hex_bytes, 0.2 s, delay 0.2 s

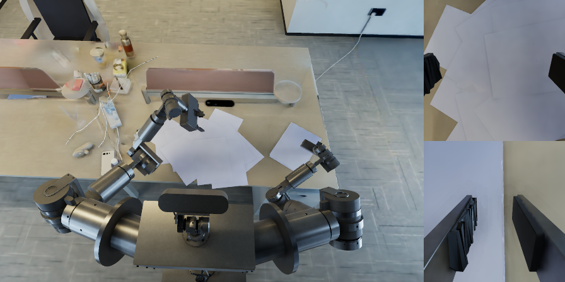R 617 1320 667, 29 87 41, 81 0 -59, 27. L -50 1080 714, 47 87 12, -1 14 -99, 85. Camera 1362, 0 87 49, 100 0 0

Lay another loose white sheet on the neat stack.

800800800800800800B627617357A88947AC75E1DA
